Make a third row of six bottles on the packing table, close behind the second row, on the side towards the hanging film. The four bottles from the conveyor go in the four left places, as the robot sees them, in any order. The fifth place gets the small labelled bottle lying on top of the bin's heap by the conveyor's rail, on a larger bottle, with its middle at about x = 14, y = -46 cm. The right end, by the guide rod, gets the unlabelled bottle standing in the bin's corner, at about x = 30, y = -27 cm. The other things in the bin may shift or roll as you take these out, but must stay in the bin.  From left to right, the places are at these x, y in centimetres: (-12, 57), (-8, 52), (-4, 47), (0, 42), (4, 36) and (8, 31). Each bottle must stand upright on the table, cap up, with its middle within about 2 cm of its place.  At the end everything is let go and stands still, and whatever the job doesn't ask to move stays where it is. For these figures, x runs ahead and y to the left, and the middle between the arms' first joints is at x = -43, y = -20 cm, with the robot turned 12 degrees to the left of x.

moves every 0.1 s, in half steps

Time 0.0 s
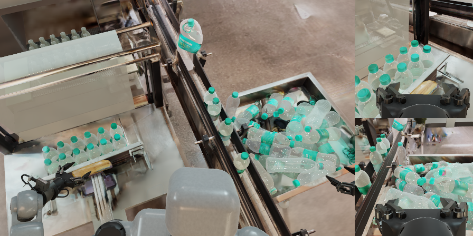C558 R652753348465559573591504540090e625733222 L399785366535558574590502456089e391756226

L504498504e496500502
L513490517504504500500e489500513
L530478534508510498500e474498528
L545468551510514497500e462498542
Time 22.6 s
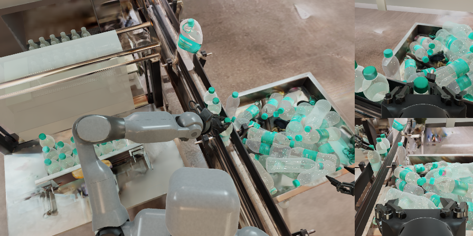C558 R652753348465559573591504540090e625733222 L561761412563561549562499422029e431689356

L507266478509482491490e480430441
L503264450510486493490e480430435
L502302432508492494490e482442441
L501368446506498496490e485464459
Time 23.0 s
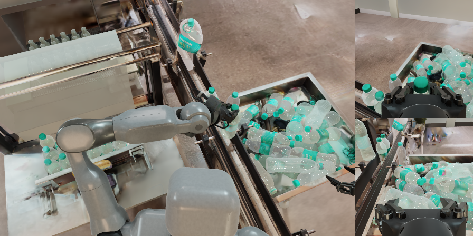C558 R652753348465559573591504540090e625733222 L560723402560558555568499427030e428677345

L501434478e493484480
L498474502
L498484506
L498484506
L498484506
L498484506
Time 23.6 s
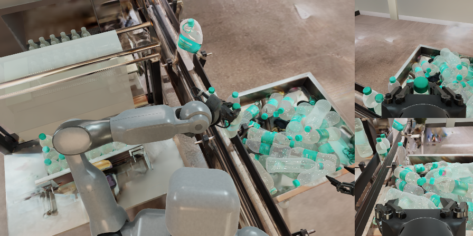C558 R652753348465559573591504540090e625733222 L560719400560557556568500427030e427676344

L500486504
L500490502
L502492500
L502496500
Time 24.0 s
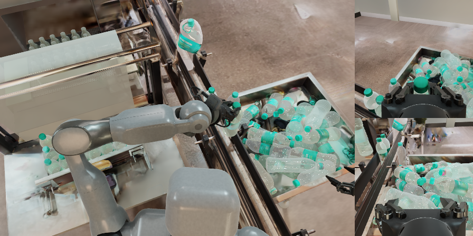C558 R652753348465559573591504540090e625733222 L560718401560557556569500427030e427676343

hold
hold
hold
L494502506e498500498
L477508525500494500490e492500494
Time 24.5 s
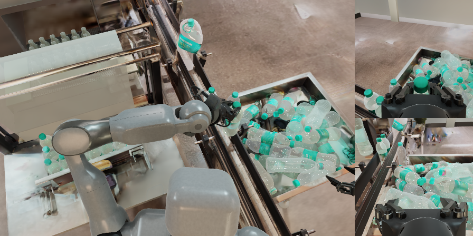C558 R652753348465559573591504540090e625733222 L560718402560556557569500427030e426676343

L451516557500484500490e483498491
L423526585502476500490e475498485
L394534605502470500490e465498480
L365540618500466500490e458500476
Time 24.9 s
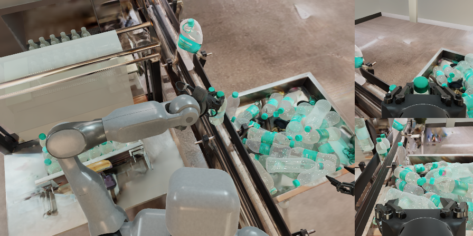C558 R652753348465559573591504540090e625733222 L543722420550555567581500441030e421675340

L337548626500462500490e454500471
L307552628502456498490e450502467
L279558622502452498490e446504463
L258568607500452500490e444506461
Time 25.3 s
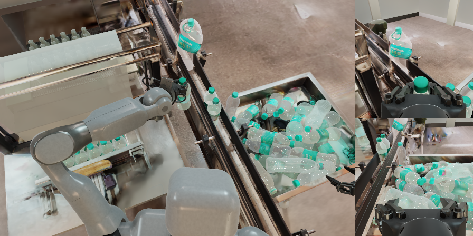C558 R652753348465559573591504540090e625733222 L502732445527553580595499469030e410676333

L239576590500452500490e443510459
L226582567500450498490e443512457
L218590539498450498490e443516455
L222598511498452500490e445518457
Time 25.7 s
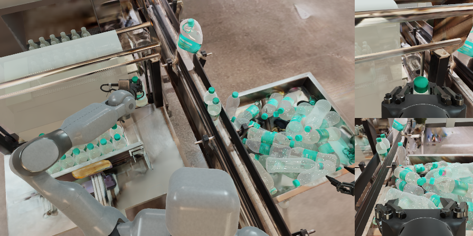C558 R652753348465559573591504540090e625733222 L454746457502552585600498499030e400678326

L229606484498454500490e449522457
L243612459496456500490e451524459
L260614438494460498490e456526461
L285614423492464498490e460526462
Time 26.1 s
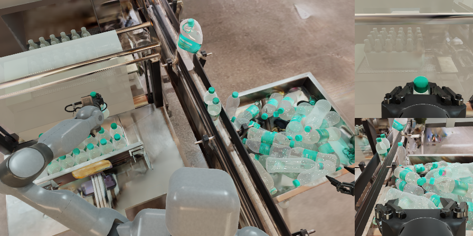C558 R652753348465559573591504540090e625733222 L395770449473554580594497534030e389684317

L310610411492466500490e464526466
L340604408492470500490e468526470
L368596408492476500490e472524474
L395582414494480498490e477520477
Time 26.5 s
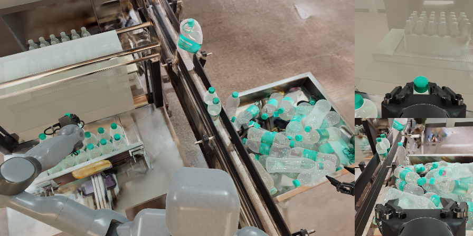C558 R652753348465559573591504540090e625733222 L363790431458557570585499552030e383689311

L419566427496484498490e483516481
L445548445496490500490e487512489
L470530468496494500490e494506494
L491512489e498502498
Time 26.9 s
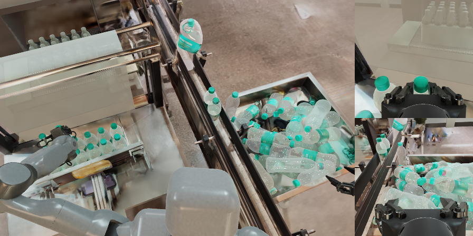C558 R652753348465559573591504540090e625733222 L353798422453559566582500558030e380692308

hold
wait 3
L495506488
L493510478
L492514472
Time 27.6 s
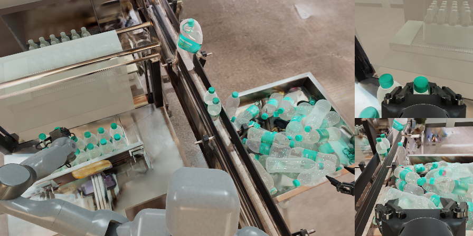C558 R652753348465559573591504540090e625733222 L352799420453559565581500559030e380692307

L497514476
L497516482
L499520488
L502514494500502500519
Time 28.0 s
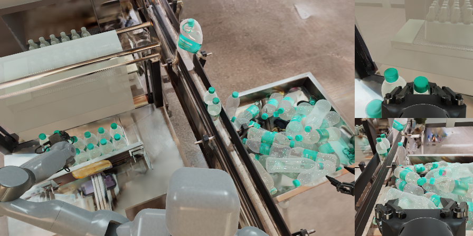C558 R652753348465559573591504540090e625733222 L351802417453559566581500558030e379692306

L502510496500502500519
L502508496498500500516
L502512492496500498505
L504512492
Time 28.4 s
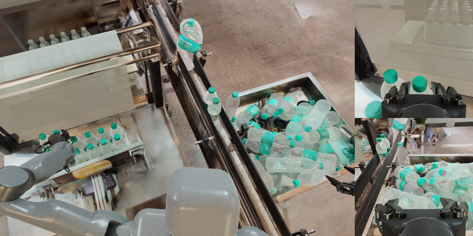C558 R652753348465559573591504540090e625733222 L351801417453558566581500558047e379692306

L504512492
L502508494
L505496490500500500513
L509486485500500500513
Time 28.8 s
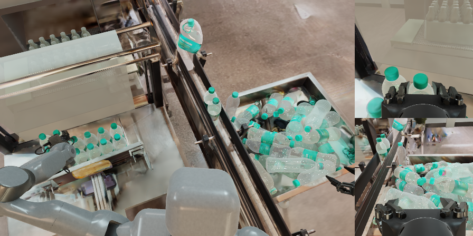C558 R652753348465559573591504540090e625733222 L351802416453559566581500558050e379692306

L511476485500500500509
L511474485
L511476485
L511476485
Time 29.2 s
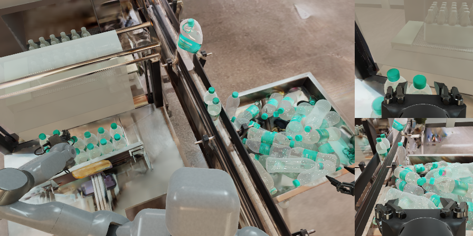C558 R652753348465559573591504540090e625733222 L354796413453558566581500558059e381687302

L509476483
L509476483
L507486490
L504496496
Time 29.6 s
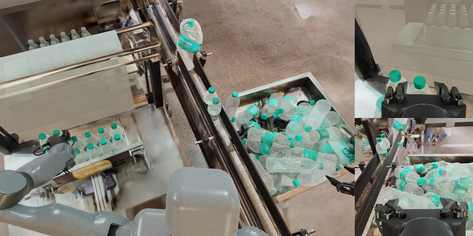C558 R652753348465559573591504540090e625733222 L356793411453558566582500558059e383684299

hold
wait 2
L504496506e502498502
L515482523500506502500e506494508
L535462548502512506500e515486517
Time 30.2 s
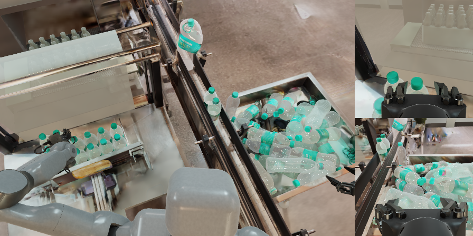C558 R652753348465559573591504540090e625733222 L358791413454558567583501556059e384683301

L556446571504518508500e522480527
L583436587504524508500e528478534
L610428601505530510500e535474542
L641424610505534510500e541474552
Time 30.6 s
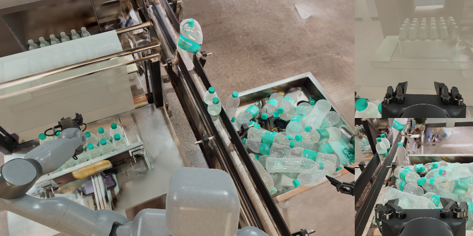C558 R652753348465559573591504540090e625733222 L376777431463554576591505541059e390678308

L673428612503540510500e548476559
L705434608502544508500e552480565
L732444596500546508500e556484571
L759456576500548506500e561490574
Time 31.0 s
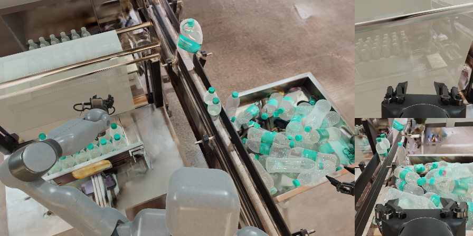C558 R652753348465559573591504540090e625733222 L412766449481552583598510516059e400675319

L778466555498550502500e565496574
L788480529496552500500e565504574
L791488502496550498500e564510572
L785498475494548496500e564516570
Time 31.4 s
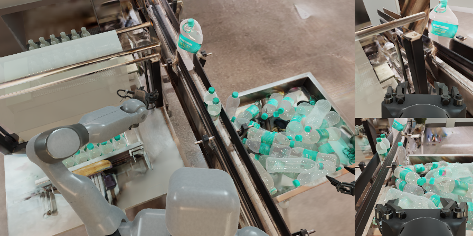C558 R652753348465559573591504540090e625733222 L476761455514554583597511477059e414675335

L770500454492546494500e562520564
L745500439492542492500e556522557
L716498429492538492500e551524551
L684498427492534492500e545524543
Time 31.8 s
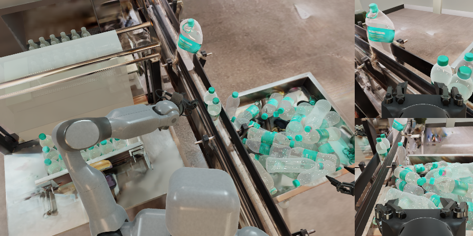C558 R652753348465559573591504540090e625733222 L523761442539558572586505450059e425679346

L646496435494528492500e536522534
L605496450496520494500e528516524
L562498468496512496500e515512515
L527498486e506506508
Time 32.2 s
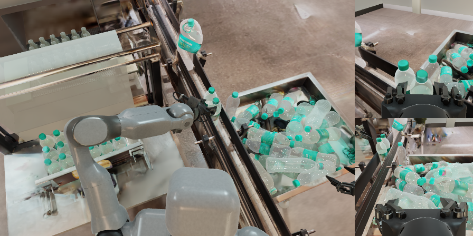C558 R652753348465559573591504540090e625733222 L541760434548558565580501440059e430681350

L506500498
hold
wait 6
L506506508
L511510515
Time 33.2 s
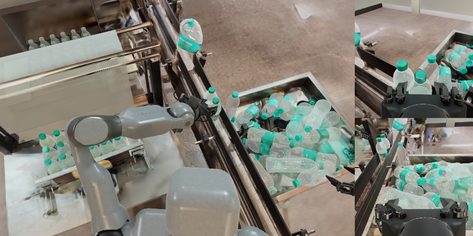C558 R652753348465559573591504540090e625733222 L543761434549559564579500439059e431682351

L513514517
L511512515
L509512515e501526520
L509512513e497530520
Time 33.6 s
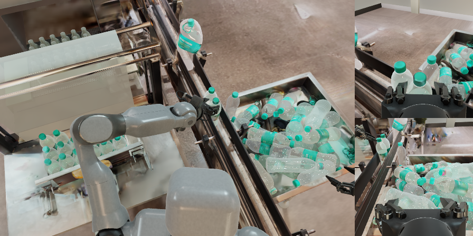C558 R652753348465559573591504540090e625733222 L545763436549559564579501439059e433685354

L507510512
L507506512
L507506510
L506506508
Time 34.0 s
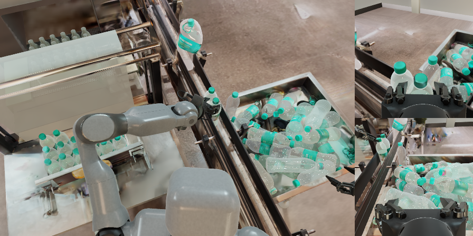C558 R652753348465559573591504540090e625733222 L546765439549559564579500439059e433688356

L506506508e497522514
L506506508e495526514
L504506508
L504502508
